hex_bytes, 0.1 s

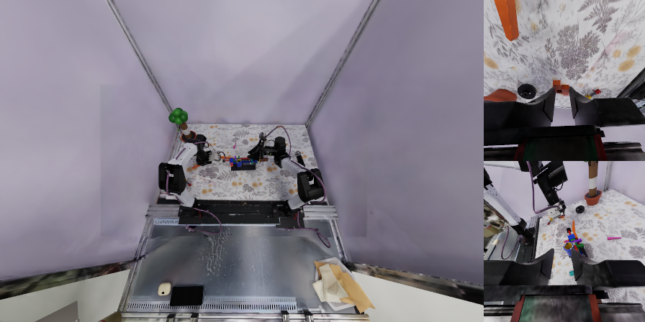R 50 758 489, -99 7 14, 15 32 94, 41. L -272 878 491, 15 99 8, 5 7 -100, 29. Camera 972, 0 87 50, 100 0 0

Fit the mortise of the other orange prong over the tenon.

7E77D77FC7F686684586A8818097DA7EF88B7CEFFF
